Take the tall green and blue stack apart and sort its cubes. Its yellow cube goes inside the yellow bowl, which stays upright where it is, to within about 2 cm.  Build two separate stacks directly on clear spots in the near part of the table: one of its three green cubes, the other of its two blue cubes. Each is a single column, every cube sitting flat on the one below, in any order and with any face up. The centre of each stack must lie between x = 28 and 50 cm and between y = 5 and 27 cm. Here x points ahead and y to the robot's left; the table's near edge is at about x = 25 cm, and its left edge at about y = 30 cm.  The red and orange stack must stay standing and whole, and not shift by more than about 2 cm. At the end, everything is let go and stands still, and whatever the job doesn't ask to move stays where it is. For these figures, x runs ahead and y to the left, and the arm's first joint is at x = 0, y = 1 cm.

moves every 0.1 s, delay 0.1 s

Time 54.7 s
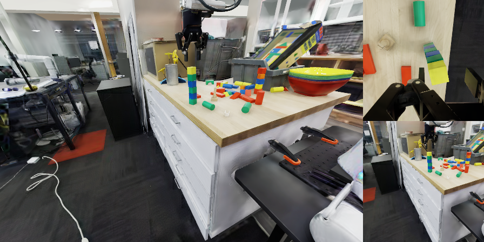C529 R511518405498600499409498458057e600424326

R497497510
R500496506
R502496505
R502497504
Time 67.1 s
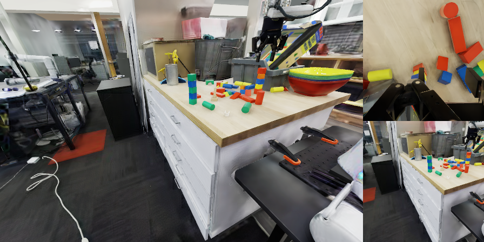C529 R591524414500600501400500498058e620418304

R414498493499470499500
R412499496499471500500
R411500498498471500500
R410500500498473500500
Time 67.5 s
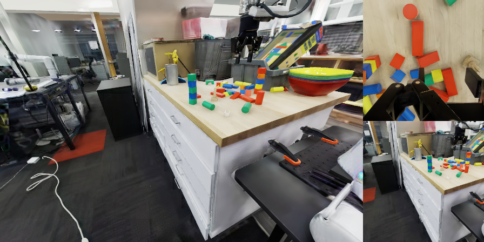C529 R564524409499600501406500467058e616418308

R409501501498474499500
R409501501498476499500
R408501500498478498500
R416503501498482498500
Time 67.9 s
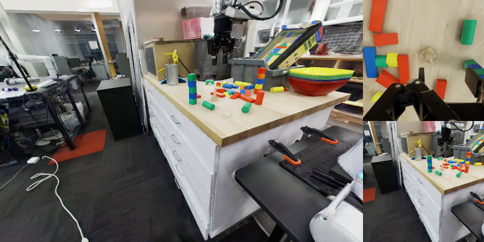C529 R536524407497600502417499444058e609420316

R424504502498486497500
R443507505498492496500
R458509507499496495500
R475510509499500495500
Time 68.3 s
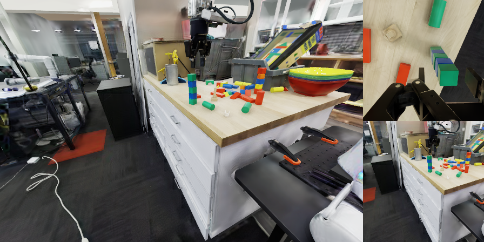C529 R515525405496600500426497433058e602423325

R486511508500502495500
R495507507500502496500
R499503505501502496500
R501500504501503496500
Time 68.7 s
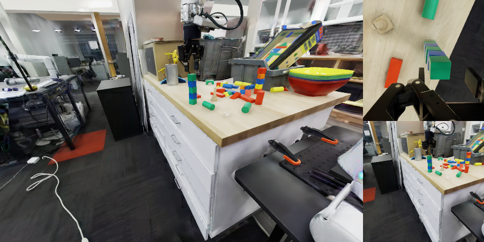C529 R511528406496600498426496432058e598426329

R501498504501503496500
R502498504501503496500
R502499504501503496500
R501500503501502496500
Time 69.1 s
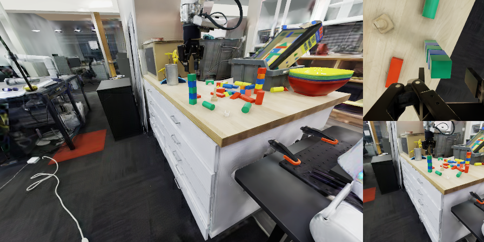C529 R512528407498600499426498433058e598426329

R500501501501501497500
hold
hold
hold
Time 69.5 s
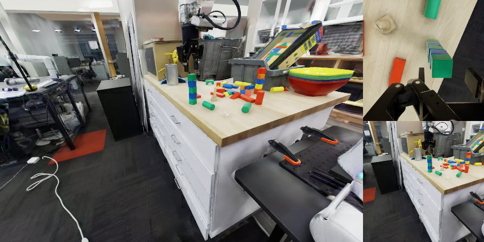C529 R511528407500600500425500434058e597426330

R502499501
R502499501
hold
hold
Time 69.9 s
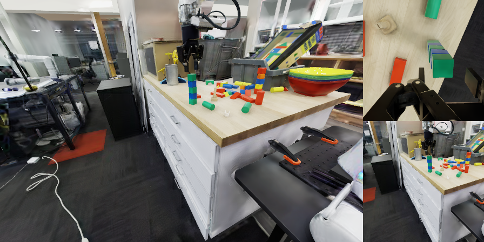C529 R512528407500600500425500434058e597427330

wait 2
R500508498
R501517498
R501523498
R500527499
R499523500
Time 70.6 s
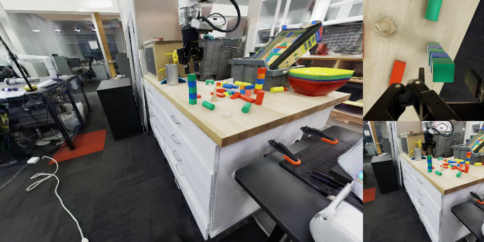C529 R512533406502600499425501434058e596427331

R499517501
R499510501
R499505501
R499503501
